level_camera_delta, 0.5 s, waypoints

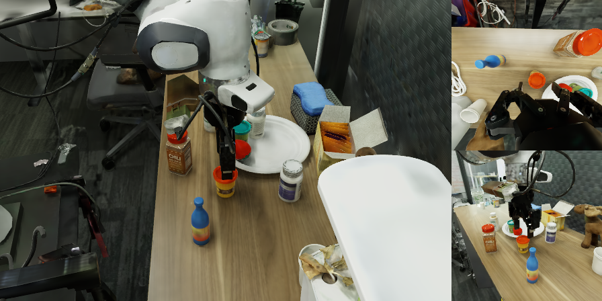R -5 552 604, 0 100 -2, -8 2 100, 73. Camera 635, 0 65 76, 100 1 0

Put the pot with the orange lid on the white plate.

R498538502502500500499
